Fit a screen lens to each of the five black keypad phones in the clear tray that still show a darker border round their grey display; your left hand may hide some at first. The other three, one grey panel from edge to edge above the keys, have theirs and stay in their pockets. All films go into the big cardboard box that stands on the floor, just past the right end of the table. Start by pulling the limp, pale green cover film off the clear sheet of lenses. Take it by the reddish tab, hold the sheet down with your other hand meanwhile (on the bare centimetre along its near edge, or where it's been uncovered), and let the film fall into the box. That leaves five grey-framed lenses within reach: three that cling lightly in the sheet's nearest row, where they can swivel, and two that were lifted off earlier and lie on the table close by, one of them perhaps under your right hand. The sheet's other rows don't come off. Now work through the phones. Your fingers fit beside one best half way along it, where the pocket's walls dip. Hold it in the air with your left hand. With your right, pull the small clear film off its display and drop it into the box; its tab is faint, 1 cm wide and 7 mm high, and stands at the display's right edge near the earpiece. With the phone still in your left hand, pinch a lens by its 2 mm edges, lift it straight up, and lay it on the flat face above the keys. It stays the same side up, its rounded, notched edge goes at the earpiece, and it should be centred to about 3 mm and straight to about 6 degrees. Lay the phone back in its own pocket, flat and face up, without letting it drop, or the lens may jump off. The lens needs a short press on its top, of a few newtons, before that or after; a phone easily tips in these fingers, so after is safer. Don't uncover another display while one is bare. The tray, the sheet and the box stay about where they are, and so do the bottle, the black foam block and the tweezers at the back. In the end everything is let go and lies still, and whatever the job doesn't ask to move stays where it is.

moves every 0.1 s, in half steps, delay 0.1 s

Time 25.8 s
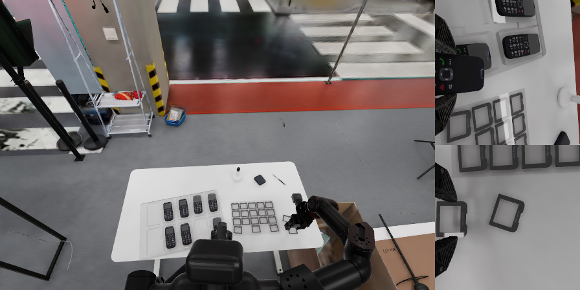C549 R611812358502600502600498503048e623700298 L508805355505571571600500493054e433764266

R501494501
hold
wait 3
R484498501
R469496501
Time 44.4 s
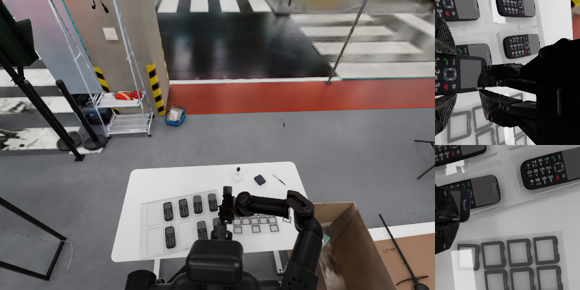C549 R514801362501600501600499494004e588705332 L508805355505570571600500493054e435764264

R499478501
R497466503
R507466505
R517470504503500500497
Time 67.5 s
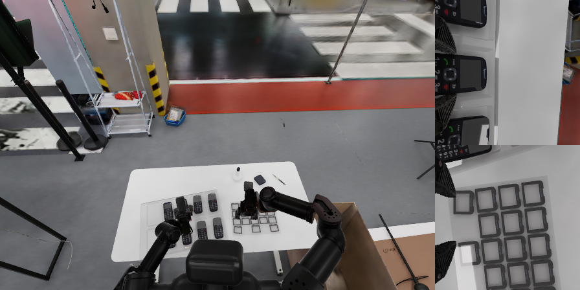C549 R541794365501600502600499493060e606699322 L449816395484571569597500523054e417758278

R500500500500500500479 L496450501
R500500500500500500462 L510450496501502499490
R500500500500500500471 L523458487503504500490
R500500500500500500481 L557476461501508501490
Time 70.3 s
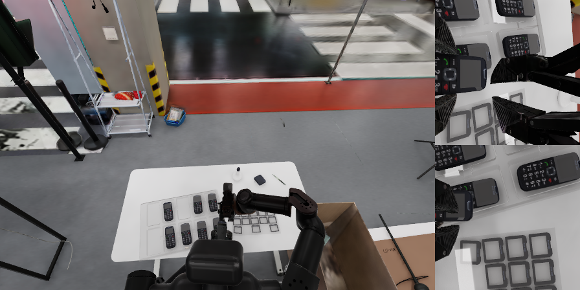C549 R515795363501600502600499493018e589702333 L508805355505570571600500493054e434764266

R499518496
R500530494499498501500
R502534493
R505528493
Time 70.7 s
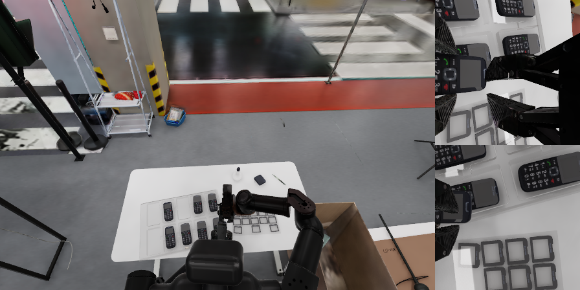C549 R514799363501600502600499494018e588703333 L508805355505570571600500493054e434764266

R502518496
R500510500
R500504500
R501502499497500500482
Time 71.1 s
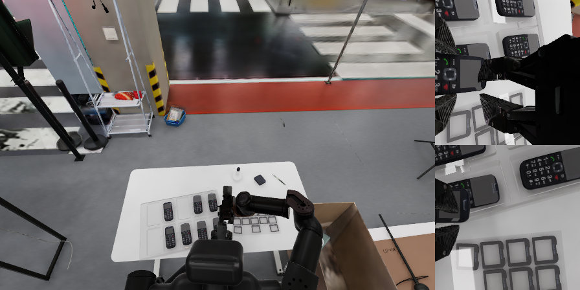C549 R514801362501600501600499494018e587705333 L508805355505570571600500493054e434764266

R501502499497500500482
R500502500500500500489
hold
hold
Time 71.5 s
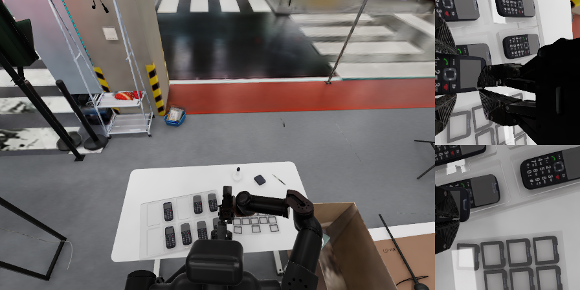C549 R514802362501600501600499494004e587705333 L508805355505570571600500493054e434764266

hold
R500496500
R500490500
R499476501
R496464504
R507466505
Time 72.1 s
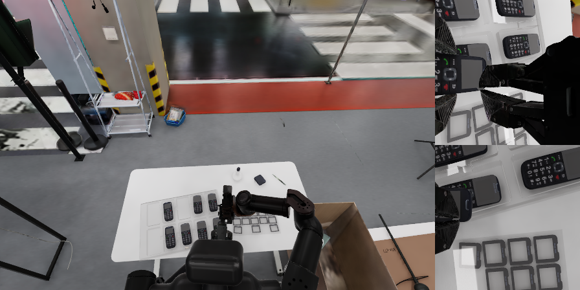C549 R514798362501600500600499494004e589703332 L508805355505570571600500493054e434764266

R520472504501500499497
R561486498503502494497
R589494494506502495497
R621502490506504492497
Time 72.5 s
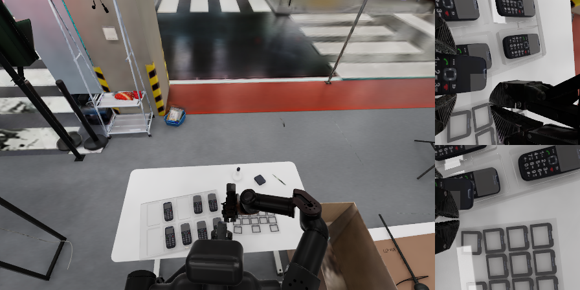C549 R526795362504600503600496493004e596700328 L508805355505570571600500493054e434764266

R631504486505502490497
R636504486505504490497
R636504486505504490497
R636504486506504492497
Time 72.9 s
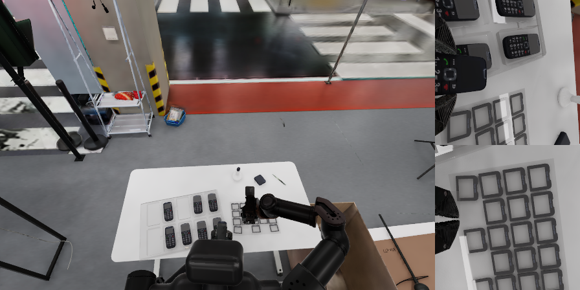C549 R553796360511599507599490490004e612697316 L508805355505570571600500493054e434764266

R635504487506504492497
R636504486505506490497
R635504487505506490497
R638504488505504490497
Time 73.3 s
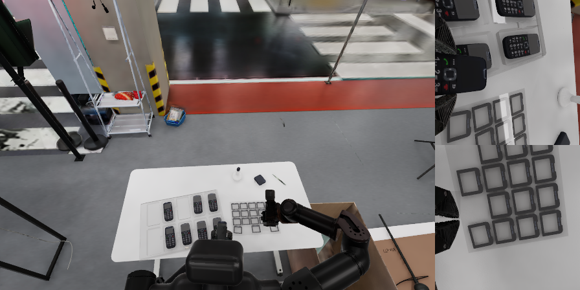C549 R582798358518598511598484487004e623695300 L508805355505570571600500493054e434764266

R639504489505504490497e532498425
R639504489506506492497e526500430
R638504488506508492497
R639504486505508490497
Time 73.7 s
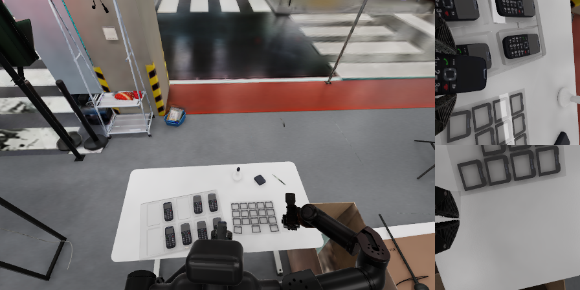C549 R610799355524596514596478483004e628693287 L508805355505570571600500493054e434764266

R638504488505506490497
R639504486506506489497
R639504486506506489497
R639506483505506490497
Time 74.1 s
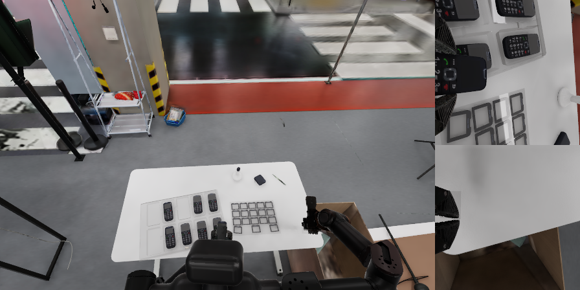C549 R639800354532593518594472480004e630692279 L508805355505570571600500493054e434764266

R639506483505506490497
R641506482505506490497
R639504483505506490497
R635504485505508490497
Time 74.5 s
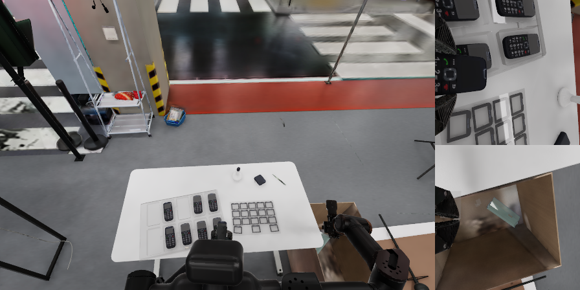C549 R667801351538590521591467476003e631691276 L508805355505570571600500493054e434764266

R629504484505508490497
R595504489502504493514
R567504490502504496506
R531502499501502499514
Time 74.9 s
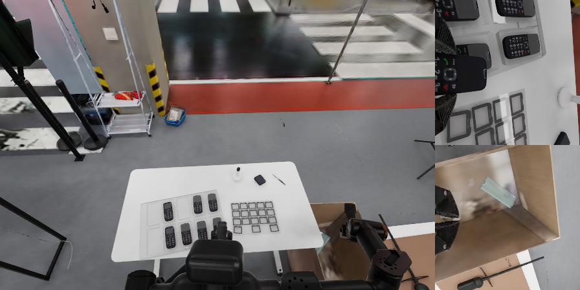C549 R687802349543588522589464472009e631692277 L508805355505570571600500493054e434764266

R511500498500500497511
R499500501500500500508
hold
hold
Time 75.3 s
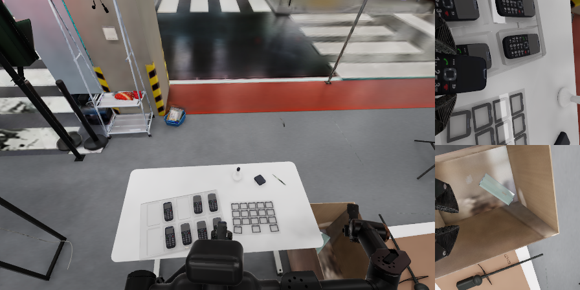C549 R689802349543587522589463472018e630693278 L508805355505570571600500493054e434764266

hold
hold
hold
hold
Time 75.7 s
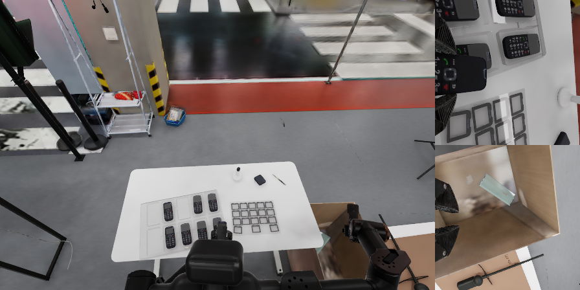C549 R689802349543587522589463472018e630693278 L508805355505570571600500493054e434764266

hold
R484500504499498501510
R469502504497496503510
R426508511495492507525
R398510513494490511520
R372512520492488515531
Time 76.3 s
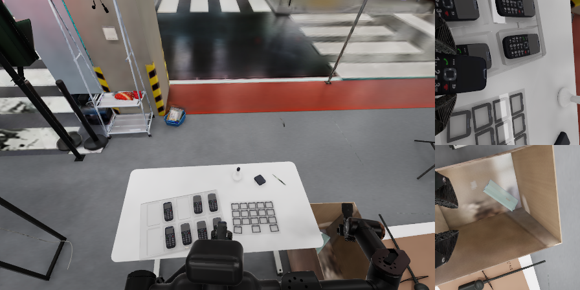C549 R675804350538590520591466477040e630692278 L508805355505570571600500493054e434764266

R366512520489488515523
R360512522489484515515
R360512522489484515506
R362512521489486515500
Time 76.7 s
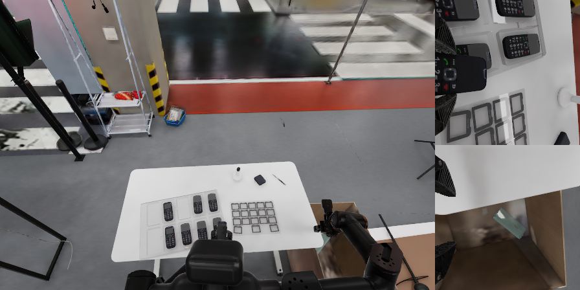C549 R648806353527595515596475487062e629693283 L508805355505570571600500493054e434764266

R360512522489486515500
R363512520489486515500
R363514520491486514500e483528543
R363514520491486514500e478534544
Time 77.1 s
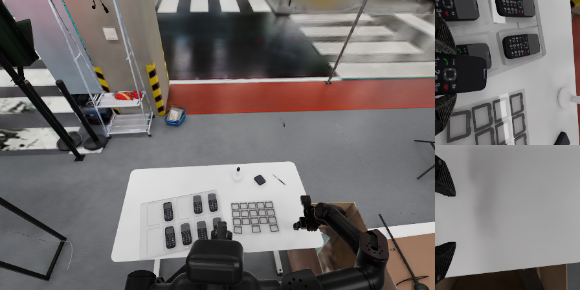C549 R620808358516598510599485498062e626696292 L508805355505570571600500493054e434764266

R358518514489486518500
R373516513489486515500
R389512512491488511500
R425508509494492508500
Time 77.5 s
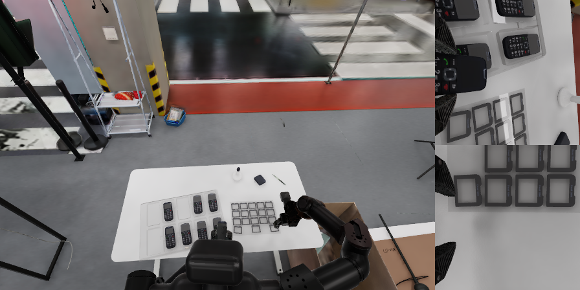C549 R592811361504600504600496508062e621701302 L508805355505570571600500493054e434764266

R454506507497496506500
R484502504
R496502501
hold
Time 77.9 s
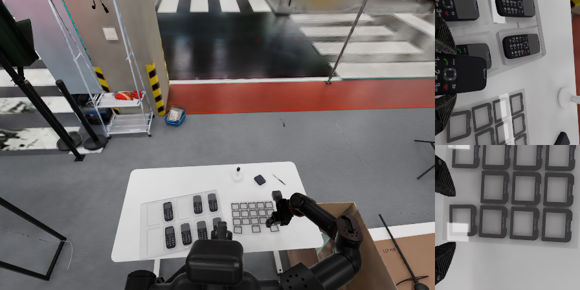C549 R586812362501600502600499510062e618703306 L508805355505570571600500493054e434764266

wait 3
R501510501
R501518501
R500530500
R500536500499498499500
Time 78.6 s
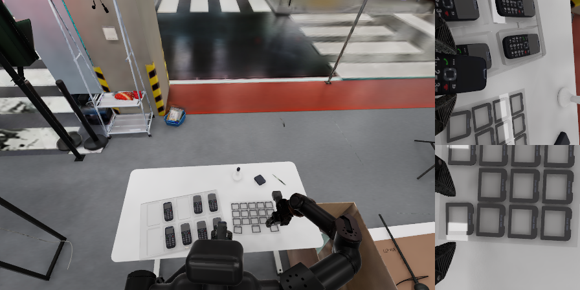C549 R587815363501600503600499509062e618704306 L508805355505570571600500493054e434764266

R500528497
R497518497
R501510499
R499506499
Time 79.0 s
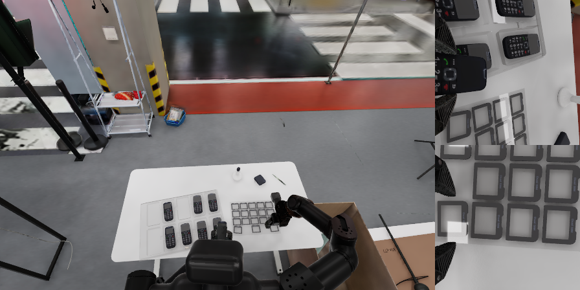C549 R587819362502600502599498510062e616706308 L508805355505570571600500493054e434764266

R499502499500500500477
R499502499500500500477
R500500497500500500482
R502504496500500500492
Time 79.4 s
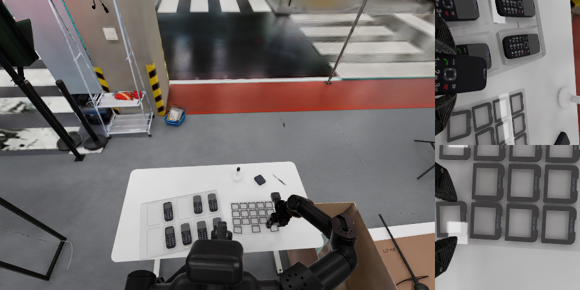C549 R586819363501600503599498510048e616706308 L508805355505570571600500493054e434764266

R502504496500500500493
R502504496499500499493
R502504496499498499493
R502500496
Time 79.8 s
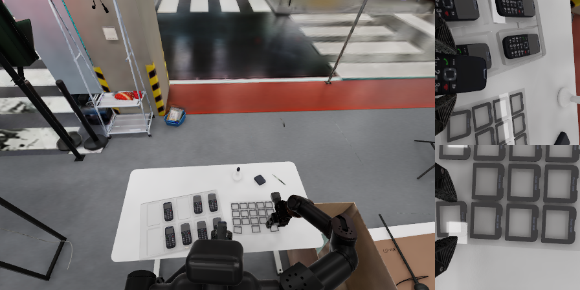C549 R586819363501600503599498510048e616706308 L508805355505570571600500493054e434764266

R500496497
R500486500
R497476503
R497470508
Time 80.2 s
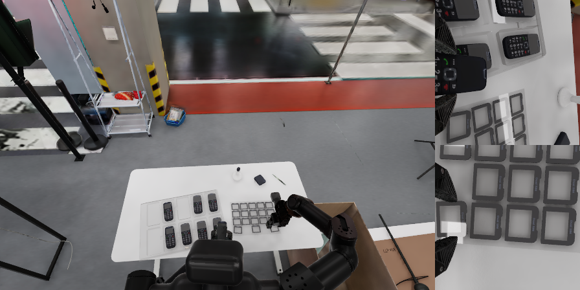C549 R587817363502600502599498511048e617705308 L508805355505570571600500493054e434764266

R495470510
R495462507
R498454504
R500464506
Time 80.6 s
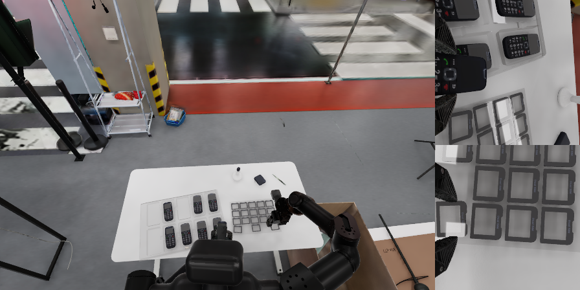C549 R586810363502600502599498511048e617703307 L508805355505570571600500493054e434764266

R498480504
R497490500
R499494501
R497496503
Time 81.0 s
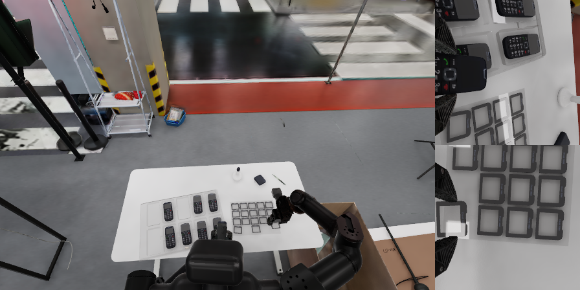C549 R586808363502600502599498511048e618702307 L508805355505570571600500493054e434764266

R499496501
R499496501
R497496503
hold
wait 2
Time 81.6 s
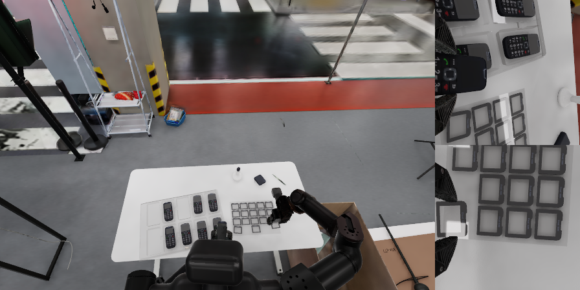C549 R586807364502600502599498511048e618702307 L508805355505570571600500493054e434764266

hold
R484498501500502500490
R469496499500504500490
R432492497500506500490
R404490493499508501490
R386488491499508501490
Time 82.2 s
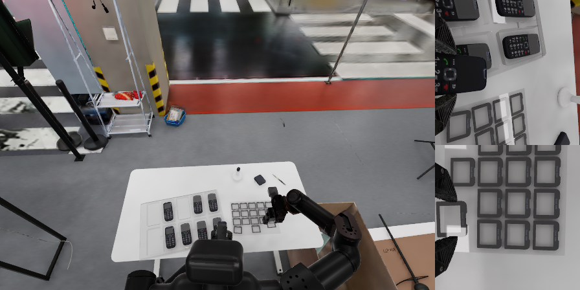C549 R573805364502600502600498505048e616703309 L508805355505570571600500493054e434764266

R387488489500508500490
R383488488500508500490
R383486491500508500490e460534531
R381486492499508501490e453536535
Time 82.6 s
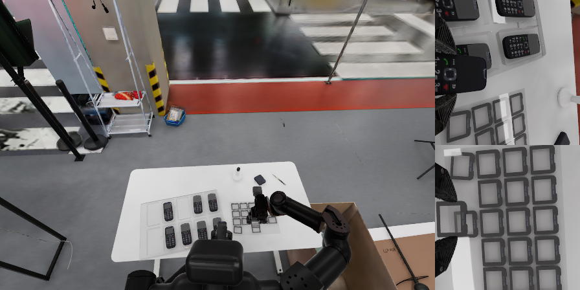C549 R551802363504600502600496498048e609707316 L508805355505570571600500493054e434764266

R379486489499510501490
R387488492500508500490
R390492492500506503490
R401498496
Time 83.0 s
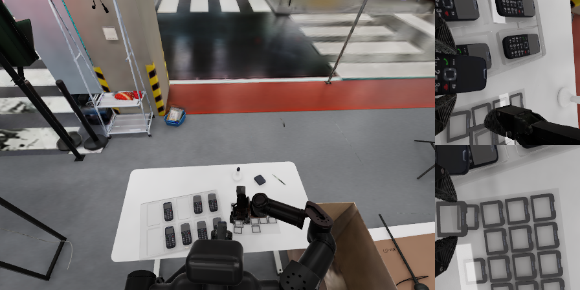C549 R528799362503600502600497491048e598712323 L508805355505570571600500493054e434764266

R407502496e433500542
R424504500e439490540
R442504505
R469508504
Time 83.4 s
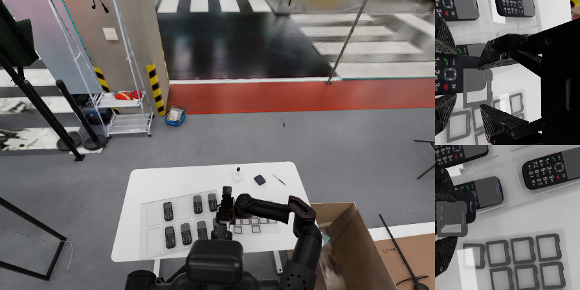C549 R511799361502600502600498491048e588713330 L508805355505570571600500493054e434764266

R487512501
R499518501e488480514
R499522499e488476514
R507514505
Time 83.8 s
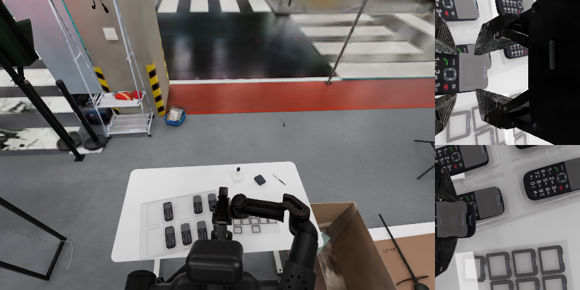C549 R509802361502600501600498491048e584712332 L508805355505570571600500493054e434764266

R504512502
R501506501
R501504501
hold
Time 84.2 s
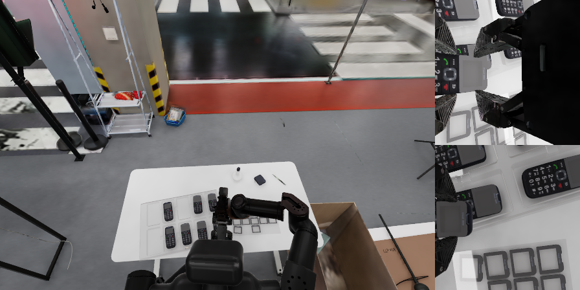C549 R509803361503600502600498491048e584711333 L508805355505570571600500493054e434764266

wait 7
R500502500
R500504500
R500504500499500499514
R500502500499500499514e496492504
R501500499500500500511
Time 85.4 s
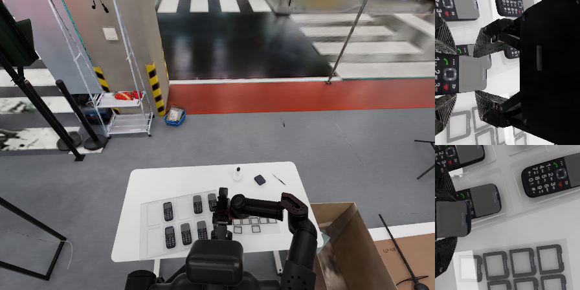C549 R509804361503600501600497491055e583711333 L508805355505570571600500493054e434764266

R501498501503500500505
hold
hold
hold
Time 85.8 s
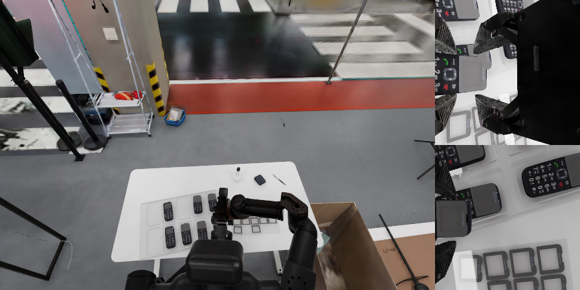C549 R509804361503600502600497491060e583710333 L508805355505570571600500493054e434764266

hold
R500490503
R500484503
R505472506
R510464507
R541472512e533468494 L490500507
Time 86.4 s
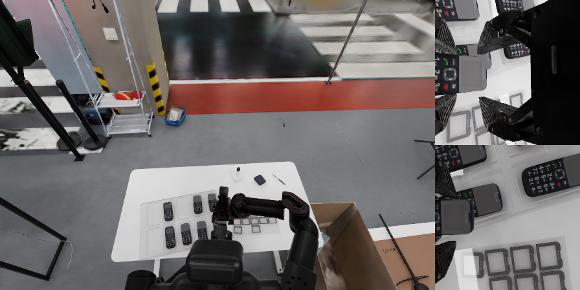C549 R510799362503600501600497491060e586707332 L508805355505570571600500493054e433764266

R569482510e550468484 L481502512500498500490
R601488513 L455502528500494500490
R610490513 L439502540500490500490e467494517
R606490514 L418502556501488501490e461492522
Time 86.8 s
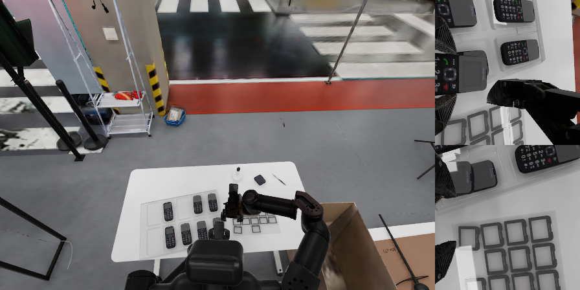C549 R528796364503600502600498491060e597702328 L501805359503571571600499497054e430763267

R592490511 L410502561501488501490
R558494507 L401504564500486503490
R531498504 L404502564500486503490
R510500502 L405502562501486501490
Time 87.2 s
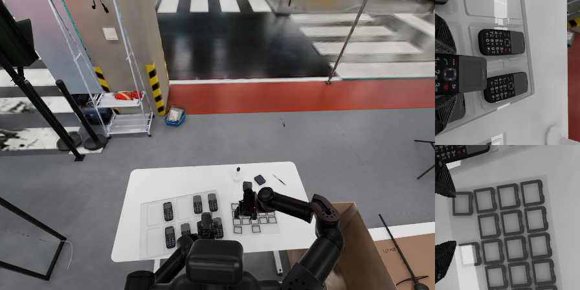C549 R541795365503600502600497491060e605699323 L484805372497571571600499506054e423761271

R504500502 L405504562500486500490
L402504562499486501490
L401502564500486503490
L404502561500488503490
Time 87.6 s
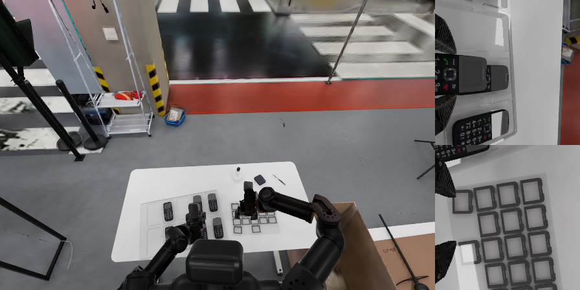C549 R541795366503600502600497491060e605699322 L465805384490571570599499515054e418759275

L407502558500488503490
L424508548501488501490
L440514536500492500490
L465530518
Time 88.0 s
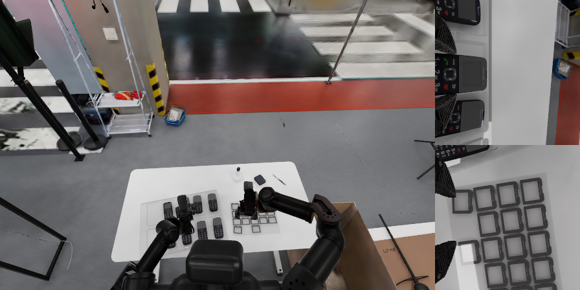C549 R541795366503600502600497491060e605699322 L451807394486571569598499521054e415757279

L477540510e509504498
Re497490506 L493544501e514508495
Re497488506 L497540494
L499530496
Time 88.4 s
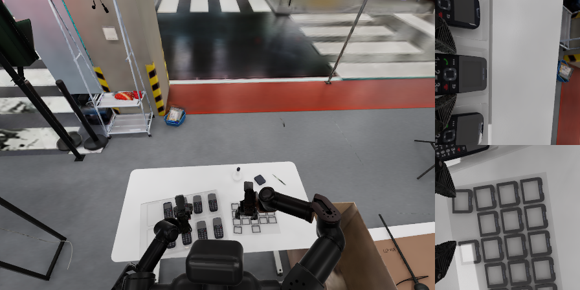C549 R542795366503600502600497491060e605698322 L448813396485570570597499522054e416758279

L499524496
L500514497
L499508496
L500506497500498500514
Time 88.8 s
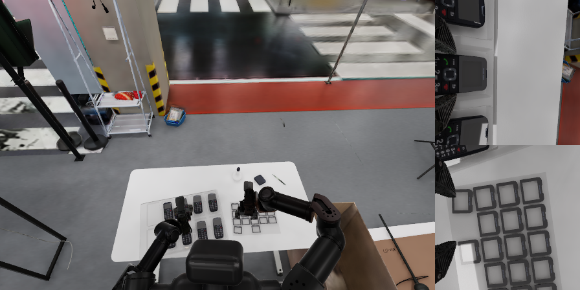C549 R542795366503600502600497491060e605698323 L448816396485570569597499522054e416758279

L500506497500498500511
L500506497499500501508
L499506496
L497504497
